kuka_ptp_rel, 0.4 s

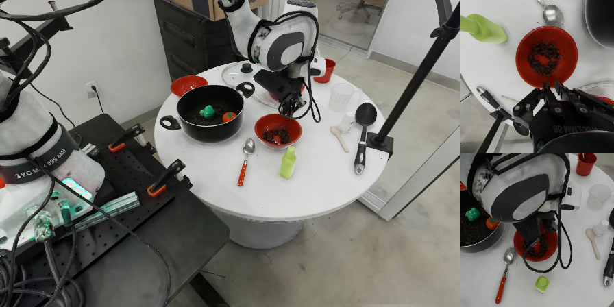R joints -19 51 5 -103 -9 157 6, 627 -151 94, 6 -1 -100, 23 97 1, 21. Camera 54 -466 614, 45 48 -75, 70 -72 -4

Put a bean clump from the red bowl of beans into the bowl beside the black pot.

PTP_REL {A1 -0.56, A2 0.32, A3 -0.17, A4 -0.10, A5 0.39, A6 -0.53, A7 -0.27}
GRIP(21.8)
